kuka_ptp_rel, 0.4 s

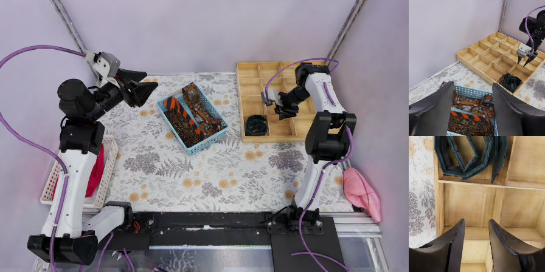R joints -4 119 107 -79 -28 -103, 408 -288 129, 4 47 -88, 99 11 10, 30. L joints -3 59 71 -4 42 -7, 305 169 451, 70 -71 8, -71 -70 2, 47. Camera -171 -1 960, 50 2 -87, 1 -100 -2

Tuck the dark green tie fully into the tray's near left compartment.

R: PTP_REL {A1 -1.25, A2 -9.42, A3 -3.57, A4 3.27, A5 2.49, A6 5.71}
R: GRIP(82.7)
L: GRIP(47.0)
